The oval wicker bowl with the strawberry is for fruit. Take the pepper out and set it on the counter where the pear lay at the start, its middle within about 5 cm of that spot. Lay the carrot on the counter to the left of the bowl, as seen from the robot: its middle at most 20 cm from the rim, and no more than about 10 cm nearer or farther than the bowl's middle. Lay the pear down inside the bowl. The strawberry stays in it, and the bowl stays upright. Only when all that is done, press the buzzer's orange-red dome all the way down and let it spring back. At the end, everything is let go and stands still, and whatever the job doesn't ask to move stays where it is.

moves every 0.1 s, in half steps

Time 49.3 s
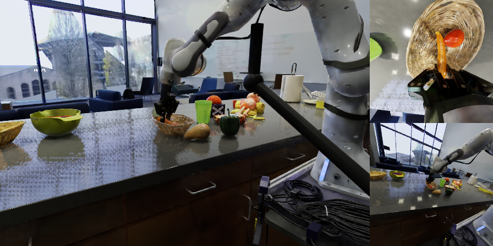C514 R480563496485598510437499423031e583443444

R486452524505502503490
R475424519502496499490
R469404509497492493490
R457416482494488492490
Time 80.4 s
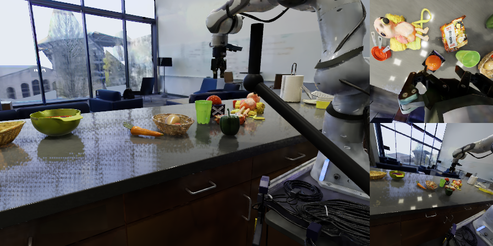C514 R550521567501600500446500416087e604442462

hold
hold
hold
hold
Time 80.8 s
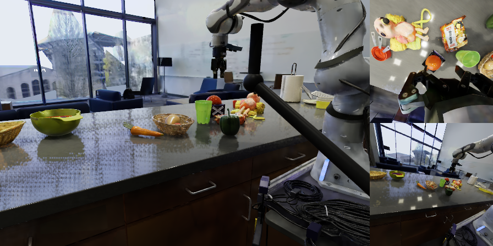C514 R550521567501600499446500416087e604442462

done
